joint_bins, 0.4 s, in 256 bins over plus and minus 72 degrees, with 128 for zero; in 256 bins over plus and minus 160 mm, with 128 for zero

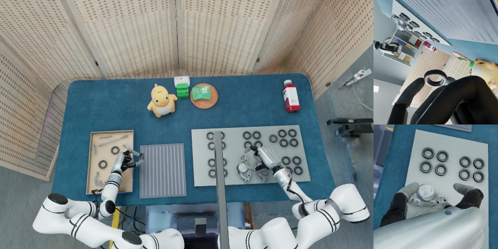R joints 24 -63 -3 -103 -84 66 12, 331 -247 152, 3 60 -80, 98 12 13, 62, tips 24 90 126, 20 140 143, -2 80 88, -16 86 79, -35 85 78. L joints -33 -62 0 -115 41 55 -31, 363 251 134, 38 -89 -24, 73 45 -51, 36, tips -9 89 121, 5 119 152, 10 74 84, 22 85 73, 39 88 65. Camera 58 49 1342, 36 -2 -93, -4 -100 0

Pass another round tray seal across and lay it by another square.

142 101 131 163 101 141 165 163 128 128 128 128 128 128 128 128 128 128 128 128 128 128 128 143 97 114 131 147 127 95 81 128 128 128 128 128 128 128 128 128 128 128 128 128 128 128
